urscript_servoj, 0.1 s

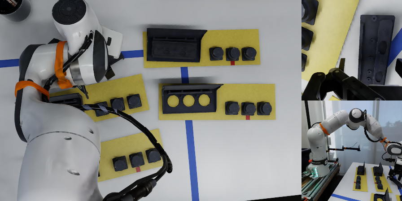R joints 36 57 -27 -87 26 129 63, 635 149 34, -15 -8 -99, 88 44 -17, 83. Camera 458 72 966, 5 -7 -100, -11 -99 6
servoj([0.6287, 0.9980, -0.4714, -1.5195, 0.4571, 2.2548, 1.1022])
rq_move(12)

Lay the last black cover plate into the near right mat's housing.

servoj([0.6180, 1.0001, -0.4548, -1.5243, 0.4764, 2.2898, 1.0960])
rq_move(127)
